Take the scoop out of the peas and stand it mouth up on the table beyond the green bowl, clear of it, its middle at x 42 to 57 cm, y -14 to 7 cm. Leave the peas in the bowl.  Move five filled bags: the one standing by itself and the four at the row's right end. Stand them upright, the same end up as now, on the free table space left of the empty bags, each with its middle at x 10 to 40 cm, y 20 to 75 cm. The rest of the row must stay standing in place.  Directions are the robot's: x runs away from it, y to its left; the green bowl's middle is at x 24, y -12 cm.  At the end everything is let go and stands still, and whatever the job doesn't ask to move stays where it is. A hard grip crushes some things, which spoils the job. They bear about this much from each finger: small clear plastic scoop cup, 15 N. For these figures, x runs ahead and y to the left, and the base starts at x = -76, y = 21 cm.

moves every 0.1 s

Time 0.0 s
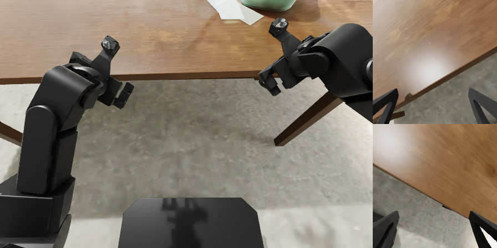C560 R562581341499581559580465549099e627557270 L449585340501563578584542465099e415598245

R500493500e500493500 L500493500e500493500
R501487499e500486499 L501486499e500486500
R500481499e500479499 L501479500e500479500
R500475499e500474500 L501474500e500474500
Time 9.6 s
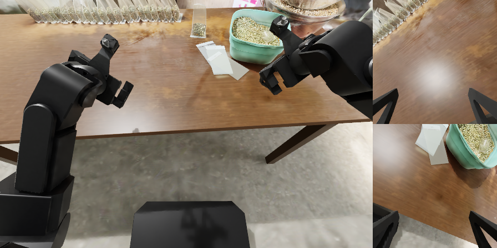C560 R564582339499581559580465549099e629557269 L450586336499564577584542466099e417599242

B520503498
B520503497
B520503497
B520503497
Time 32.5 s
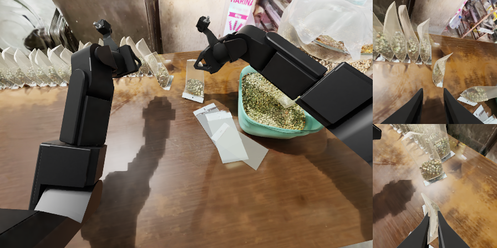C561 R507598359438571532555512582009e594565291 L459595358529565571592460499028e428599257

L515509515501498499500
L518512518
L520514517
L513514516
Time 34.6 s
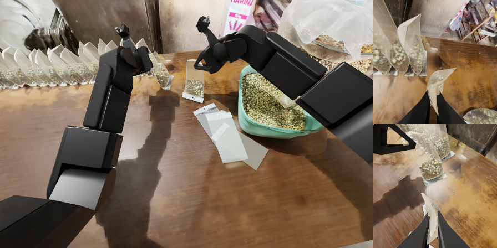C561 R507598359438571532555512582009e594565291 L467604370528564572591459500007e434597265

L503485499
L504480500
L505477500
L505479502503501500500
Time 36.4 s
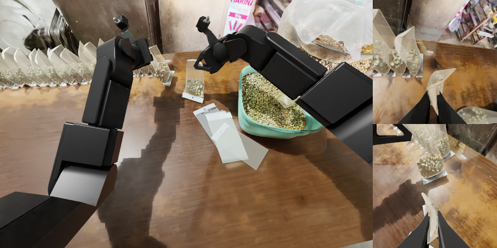C561 R507598359438571532555512582009e594565291 L468597369529563572591459500007e434597265

L458502473500495500500
L438507466499492500500
L432505462499492501500
L435501462500492501500
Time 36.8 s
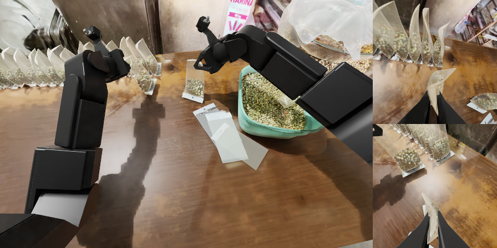C561 R507598359438571532555512582009e594566290 L448598357523564573591459507007e424600252

R493500488 L437499462501492500500
R485500476500499500500 L436501461500493501500
R469497454501495501500 L434501461500493501500
R462495445502495501500 L434500461500492501500
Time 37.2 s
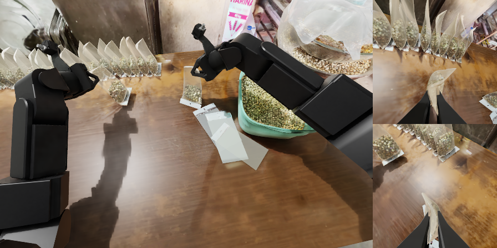C561 R503599351440573534558511580009e594570287 L426598342518563576590458514007e414600235

R454494435501493502500 L435500461499492502500
R450495432500493502500 L436500460499492502500
R451493434501492503500 L438500463500492502500e485492459
R455493438501493503500 L442502465500493501500e488492462
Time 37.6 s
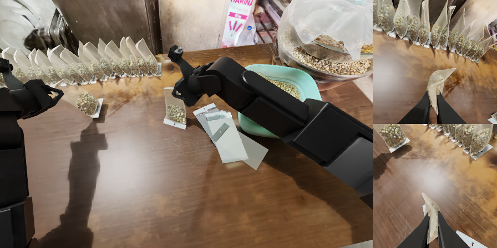C561 R489600329439573532556511582009e589579282 L404597328511563577588458521007e407597220

R470502458501495502500 L462509477499495500500
R479509473500495502500 L473518486498496502500
R493512489 L486520493498497500500
R495510494 L489521493497497499500
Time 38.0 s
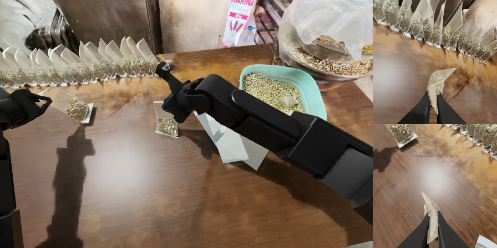C560 R483602321436571530552511585009e586583281 L398600325508562578588460523007e408596214

R496506496500498500523 L491513494498498499525
R497506496499499500523 L493510494497498499525
R498504496499499500513 L493509494497498499515
R497503495 L494508495
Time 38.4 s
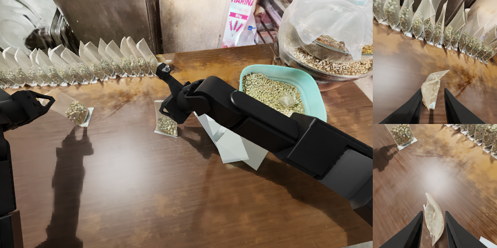C560 R483603321436571530552511585031e586584280 L398601325507562578588460524031e408596214

R498502496 L494508495
R498502496 L494508495
R498502497 L494507495
R498501498 L496505497
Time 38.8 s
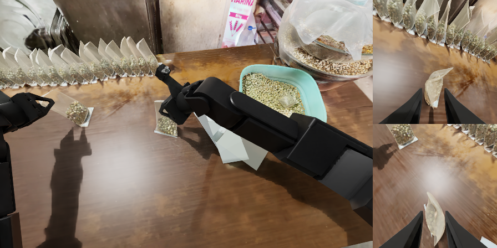C560 R483604320436571529551511585031e586584280 L397603324507563577588460525031e408596213

R499501498 L498502499
R499500498
R499499499
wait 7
R500483502 L495488499
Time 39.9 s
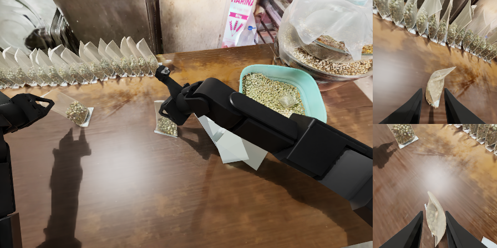C560 R483604319437572528551512585031e586583281 L396603323507564577587459526031e407596213

R501468504 L490477497
R520454511500503498531 L496460508502501502495
R540448518499506496531 L506447518504502503495
R561463521499508494517 L530452536506505503493
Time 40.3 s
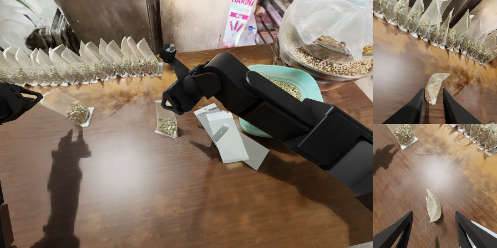C560 R492591321442577525554514583060e591577284 L395594325507565575586458528025e405594219

R576480523497511491500 L547468543504506504493
R581491522495512489500e555462493 L557481544503507502495
R577490521496511489500e552456493 L560485544503507500500
R579492522497511487500 L559491544502506500500e514499549
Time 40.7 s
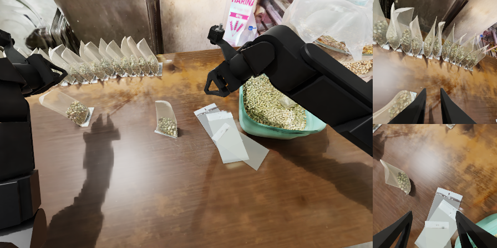C560 R521588329457587525568512573061e610564282 L414588342510564576589460522020e408595237

R576500517495511489500 L555494544502505501500e515496548
R576505518494511489500e539461483 L552501542500505502500
R581507522494513488500e536457485 L556503543500505499500
R584508523495513486500 L556505544500505500500
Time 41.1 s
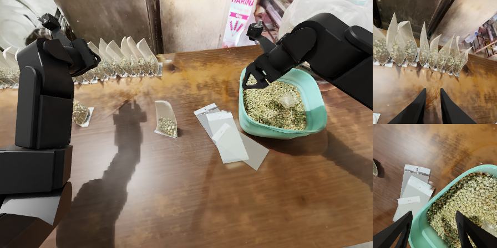C560 R549590335474594521578508562061e623551276 L433589358513564576590461518020e416595254

R580513519493513488500 L553505543500505501500
R576515517492512489500 L547506538500504501500
R573512517493512490500e515469493 L543506535500504501500
R557507514496510492500e511470497 L532504525500503501500
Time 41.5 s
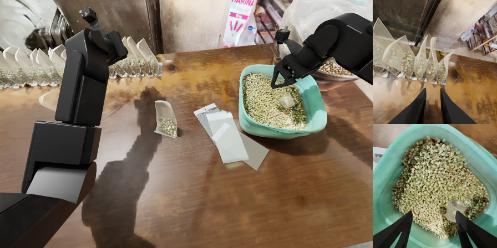C560 R574596340488598513586503551061e629543273 L449593372516564575591461514020e426593266

R545503510498507492500 L523501518
R523501504499504497500 L512497510
R512500501 L508494506
R509497501 L505491504
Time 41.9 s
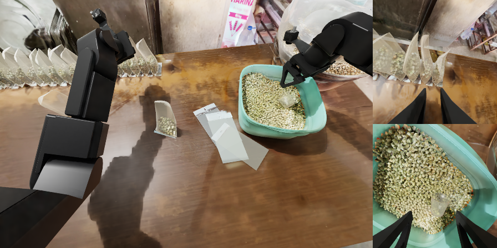C561 R580598341493599512588501548061e629540271 L452595374516565574591461514020e427593269

R508497501 L505490504
R508497501 L504493503
R508497501 L504496502
R507496501 L503498500
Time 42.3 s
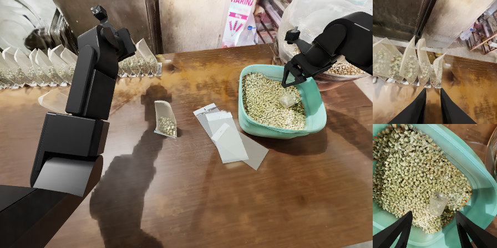C561 R582597341493599512588500547061e629539271 L453593375516564575592462513020e428592270

R504497501 L502498500
R502498500 L500498500
L500498500
L500498500
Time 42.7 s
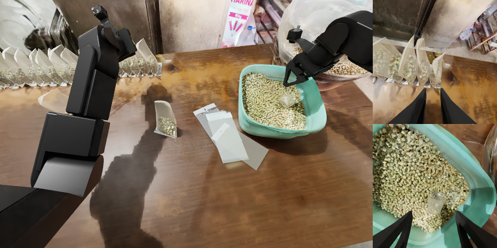C561 R582597341494599512588500547061e630539271 L453593375516564575592462513020e428592270

L500498500
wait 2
R501509500497503498500 L502506509500502500500
R503519499493506496500 L505512517499503500500
R502529499492506496500 L505519519497501499500
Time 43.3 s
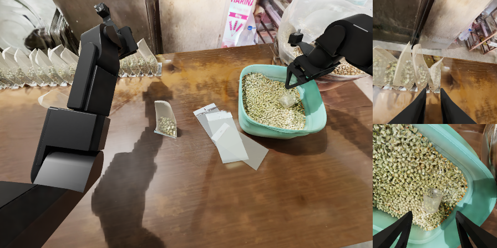C561 R585600341497600507591499541061e629539272 L454594380517563576592463510020e428590272

R496534501493505497500e486502519 L506522517497501498500
R497534499494503498500e488499517 L506523514497501498500
R500527500496501497500 L503521514
R497518504 L503518513
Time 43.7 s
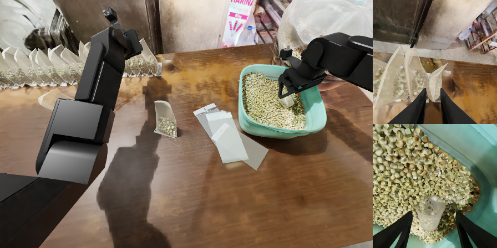C561 R586612341501600501593499536061e626540276 L455600386518563575592462509020e430588276

R494518502 L504516511
R494514499499499500495 L503512505498500499495
R496511497498499500495e496500505 L502508500498500499495
R495506499499499500494e496498505 L502504499499500499494
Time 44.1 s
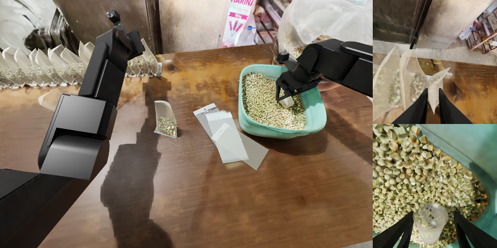C561 R585616340500600500593500536056e624541277 L456603388518564575592462510014e431587278

R496502500499499499494 L502503499499500499495
R496498504501499500494 L501504499499500499495
R495499503501499500494 L502504499499500499495
R496500502500499500494 L501504499499500499495
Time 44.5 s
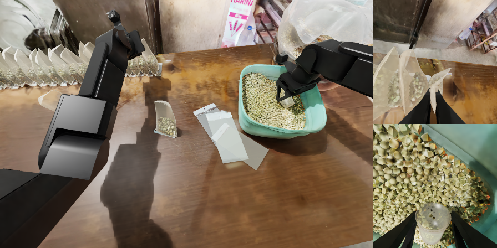C561 R585616340500600500593500536046e624541278 L456603388518564575592462510005e432587278

R497500501500499500494 L501503499499500500495
L500503499
L500503500
L500503500
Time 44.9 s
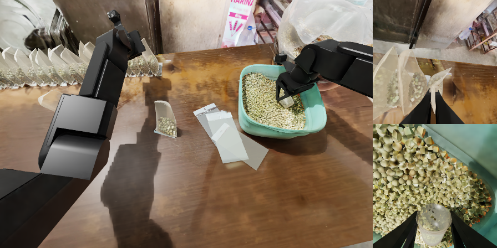C561 R584616341500600500593500537044e624541278 L456603388519564575592462510005e432587278

R500486500 L502495499499500500507
R500472500 L503487499
R499467502 L504483500
R500471500 L504480501
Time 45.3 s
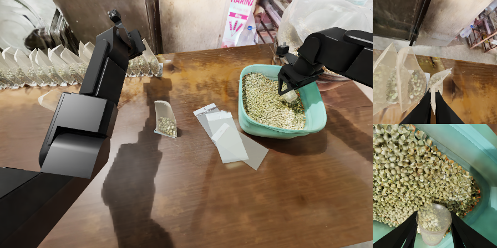C561 R583608341501600500593499538044e624538279 L457603388519567572592461512005e432587279

R503484498e506483498 L503480502503500500500
R503492498e504486499 L502480503504500500500
R506497496 L501481504504501501500
R504500495 L500482504504501501500
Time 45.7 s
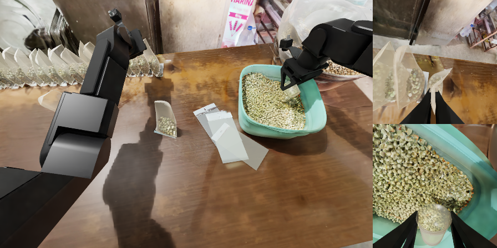C561 R583604342501600501593499537044e625534279 L458602387519567572591461512005e432587279

R504501494 L499483504504500501500
R504501494 L499483504504500501500
R503501496 L499487503503500500500
R501501498 L499492502
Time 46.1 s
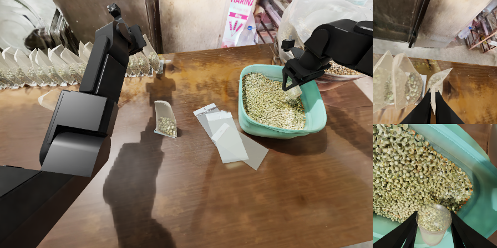C561 R584604342501600501593499537044e626534278 L458599388519565574592462510005e432586280

L498497500
L498498500
L498499500
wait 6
R498485501504502500500 L500500490
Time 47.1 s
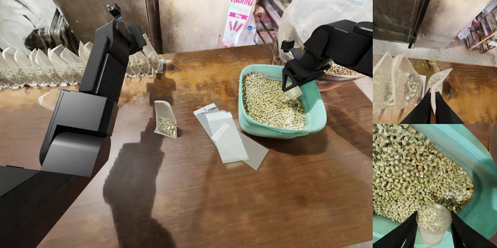C561 R584604341501600501593499536044e626533278 L458598388519565574592461510005e432587279

R495470501508503500500 L500500481
R481455513518504500500 L501502466
R468444529528507500500 L498507455
R452454538531506502500e485494520 L493504449
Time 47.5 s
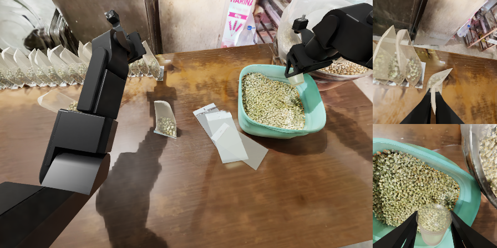C561 R580591347504596527598490520044e626532278 L459598375520565573592461510005e431593270

R443471543530505502500e472506532 L489500448
R439486544528505500500 L482496450502499501500
R439493543528506501500 L475497451
R443504540526507501500 L467498455501497500500
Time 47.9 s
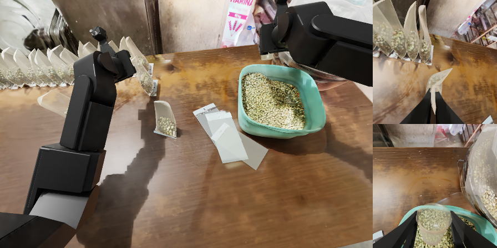C561 R559583366509574567599486502044e612539290 L453598355518565574592462510005e424599253

R445508542526509501500 L462499457501496500500e480507455
R447516543525510501500 L458499463501497500500
R447520543525510501500 L456499466500497500500
R453529543525512501500 L450499469500496501500
